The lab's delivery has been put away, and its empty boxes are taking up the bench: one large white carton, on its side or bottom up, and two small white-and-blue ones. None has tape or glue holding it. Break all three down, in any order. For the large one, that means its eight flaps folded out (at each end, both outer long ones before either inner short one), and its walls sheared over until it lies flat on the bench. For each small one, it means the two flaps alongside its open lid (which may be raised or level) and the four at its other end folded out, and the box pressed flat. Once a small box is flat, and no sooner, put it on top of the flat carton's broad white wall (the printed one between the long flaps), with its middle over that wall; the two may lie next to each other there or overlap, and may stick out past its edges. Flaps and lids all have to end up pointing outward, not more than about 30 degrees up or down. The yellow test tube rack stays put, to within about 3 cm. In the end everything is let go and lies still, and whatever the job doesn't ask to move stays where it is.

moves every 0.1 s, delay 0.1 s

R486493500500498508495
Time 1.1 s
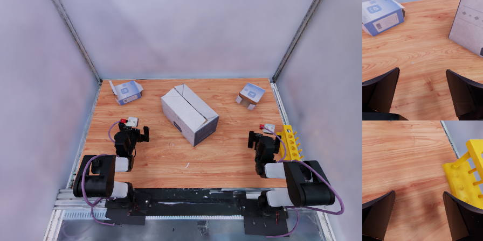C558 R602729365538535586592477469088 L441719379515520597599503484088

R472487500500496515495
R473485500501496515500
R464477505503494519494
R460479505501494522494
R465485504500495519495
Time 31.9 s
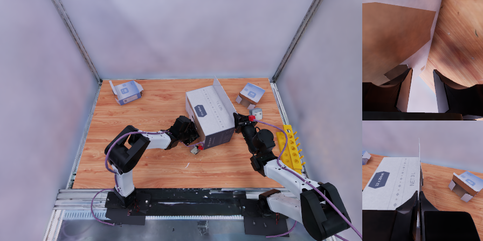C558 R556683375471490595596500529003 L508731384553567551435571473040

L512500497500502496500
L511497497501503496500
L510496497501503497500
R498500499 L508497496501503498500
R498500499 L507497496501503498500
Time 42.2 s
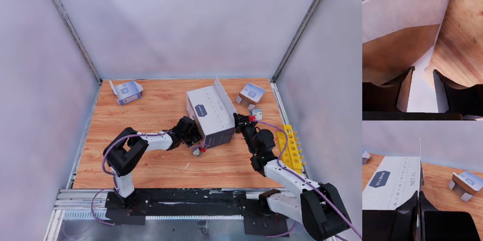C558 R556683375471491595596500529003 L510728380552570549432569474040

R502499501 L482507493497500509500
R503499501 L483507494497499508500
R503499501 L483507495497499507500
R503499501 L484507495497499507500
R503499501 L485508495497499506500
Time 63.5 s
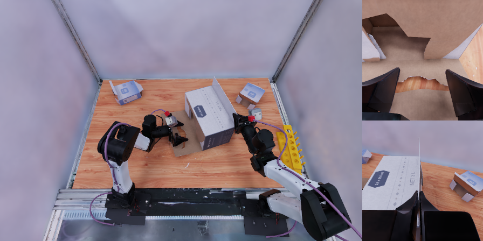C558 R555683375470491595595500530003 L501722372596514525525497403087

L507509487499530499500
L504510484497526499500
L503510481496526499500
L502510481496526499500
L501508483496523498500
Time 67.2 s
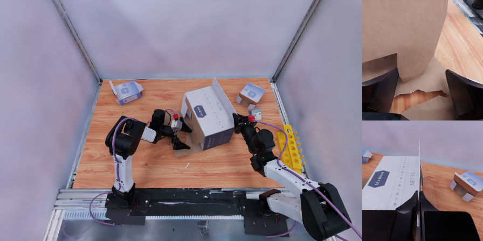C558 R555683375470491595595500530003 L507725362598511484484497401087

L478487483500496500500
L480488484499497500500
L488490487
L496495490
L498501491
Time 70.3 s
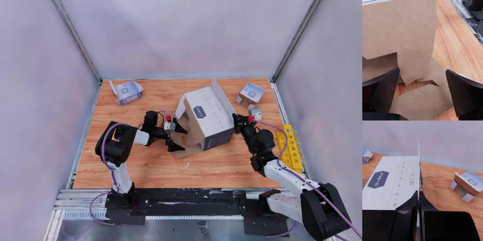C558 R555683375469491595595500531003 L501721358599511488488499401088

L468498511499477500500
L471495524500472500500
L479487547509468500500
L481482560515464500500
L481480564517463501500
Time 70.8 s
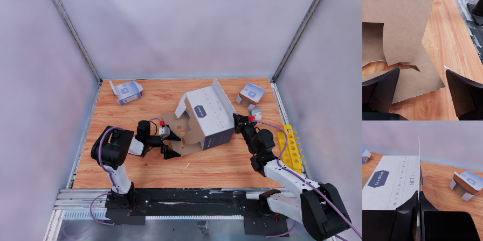C558 R556683375471491595596500529003 L493726353599513504506483402088

L479479566517461501500
L479478567517461501500
L478477568517460500500
L479477567517460500500
L478476566517460500500
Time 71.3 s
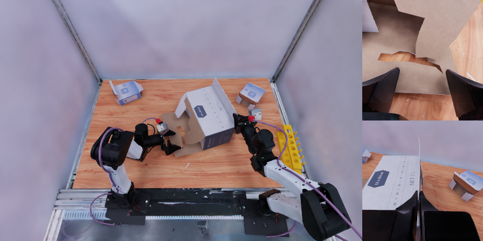C558 R556683375471491595596500529003 L490727364592518536538486409088

L478478564516460501500
L477479562515460501500
L477480554514467500500
L478479551514467499500
L478477550515466499500
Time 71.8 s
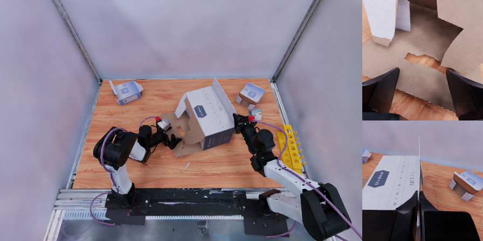C558 R556683375471491595596500529003 L488728374575522562565490425088

L481474545515471499500
L481472544516471498500
L479470545516470498500
L480469545517470498500
L482468544517471497500
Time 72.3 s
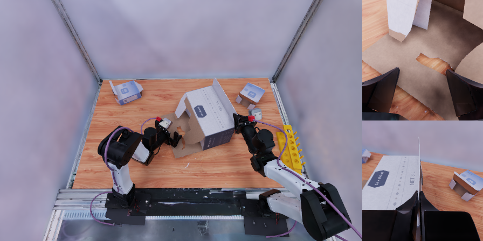C558 R556683375471491595596500529003 L486731379560525576580494440088

L482465546518471497500
L482463546518471496500
L482462544517473496500
L483461539517478495500
L483462535516482495500
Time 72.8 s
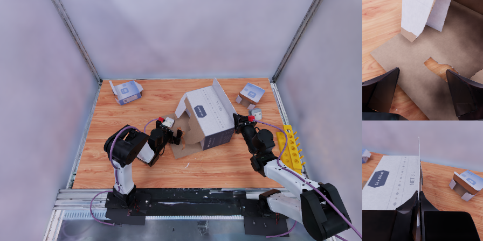C558 R556683375471491595596500529003 L485732383544525586589498455088

L485464532515485495500
L487464530515487495500
L489464529515489495500
L490465529515489495500
L491466526515491495500
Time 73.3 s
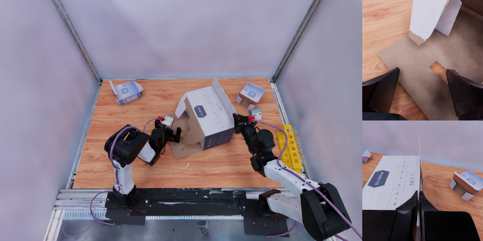C558 R556683375471491595596500529003 L484731386538523590592499461088

L491472519512492496500
L492479511509495497500
L493485507506496498500
L496489504505498499500
L499494502
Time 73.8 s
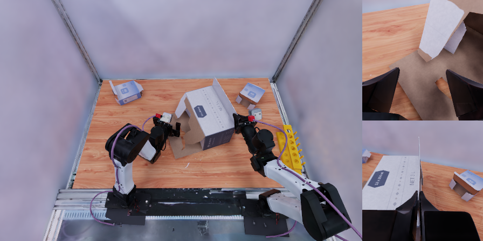C558 R555683375471491595596500529003 L482724391532513594595499468088

L501497500
hold
L501503499
L501504499
L501503499
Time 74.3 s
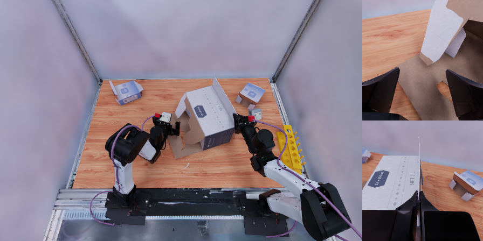C558 R555683375471491595596500529003 L482722392531510595595500469088

L501503499
L501503499
L501503499
L500503499
L500503499
L503504510
L507504521
L509504531
L510505534
L510507532497502501500
L511508532497503502500
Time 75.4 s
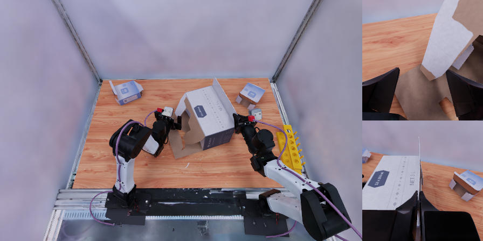C558 R555683375471491595596500529003 L484722402530508595596499470088

L507507521497502502500
L503506511498501501500
L487499498500501500500
L474491492502501499500
L462480487504501499500
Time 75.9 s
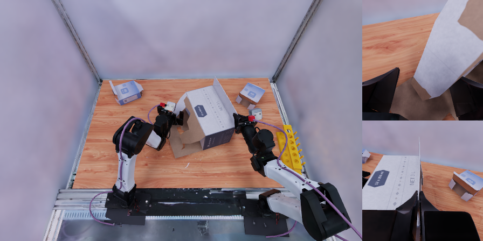C558 R556683375471491595596500529003 L485724408531510594595499469088

L455466484507500498500
L462442485511501496500
L469429486514502495500
L477426487514504495500
L483432486511505497500
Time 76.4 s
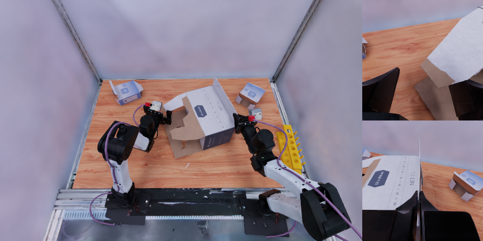C558 R556683375471491595596500529003 L469712405528503596596499472088

L495439489506507498500
L504445491502509499500
L517448498499511500500
L526446506498513500500
L537452510495514501500
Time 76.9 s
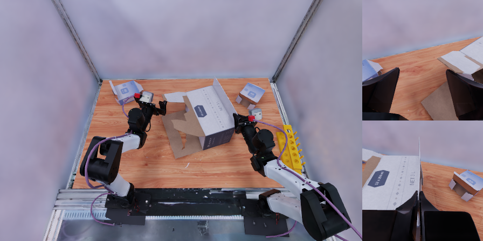C558 R556683375471491595596500529003 L467686404533490594594500466088

L547461509492514502500
L550477507489513503500
L549489504489512504500
L541502504488510504500
L528514503489507504500
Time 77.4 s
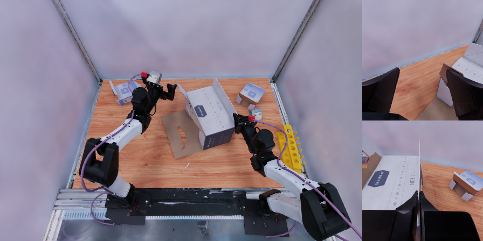C558 R556683375471491595596500529003 L480667411544491589590500455088

L524514502490506504500
L522509500492506503500
L523502501494506503500
L522499500496506502500
L520500499496505502500
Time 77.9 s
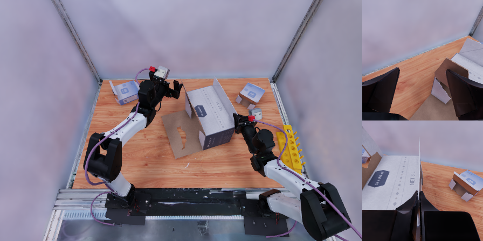C558 R556683375471491595596500529003 L487669414548501588588499452088

L518501498497505502500
L518501498497505502500
L517500498497505502500
L517500498497505502500
L514500496498504501500
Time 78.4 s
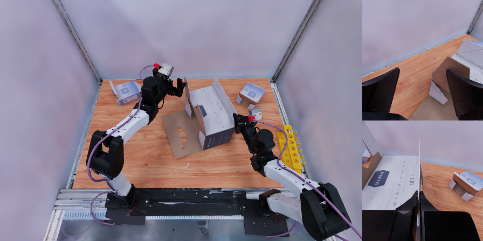C558 R556683375471491595596500529003 L490669415550504587587499450088

L512500495498504501500
L510501495499504501500
L509500495499503501500
L509499495499503500500
L509499495499503500500
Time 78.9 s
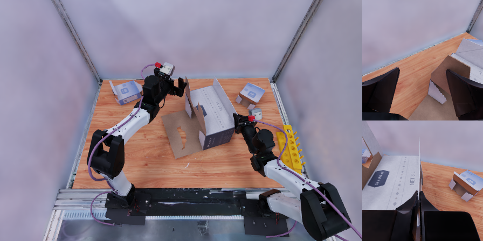C558 R556683375471491595596500529003 L491670415551506586586499449088

L508498496500503500500
L506498497
L503499498
hold
hold
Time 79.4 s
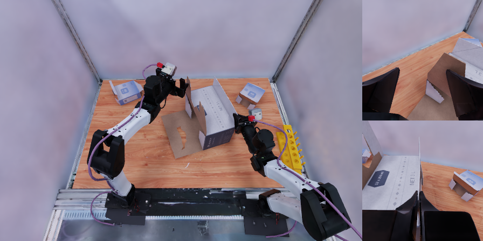C558 R556683375471491595596500529003 L493669414553506585585499447088

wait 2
L489504491
L478509481499500501500
L469514472
L469520467
L472522470502498500500
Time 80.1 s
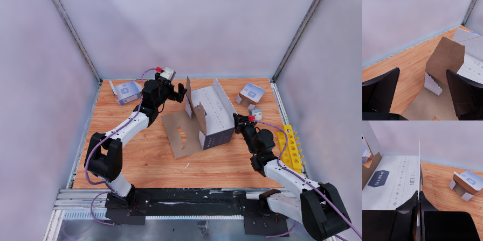C558 R556683375471491595596500529003 L491675409554510583584498446088

L481523476503498499500
L489530480502498500500
L492532483502497500500
L494533483503496499500
L495533484504495499500
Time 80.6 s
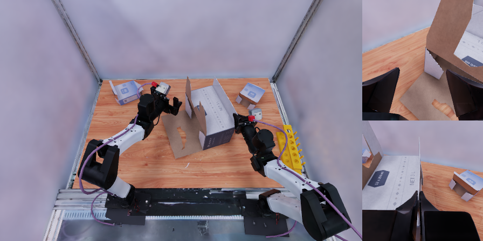C558 R556683375471491595596500529003 L486688400554514583584497446088

L497534484504495499500
L497536486504495499500
L499541490503495499500
L501543494503495499500
L503539496504495499500
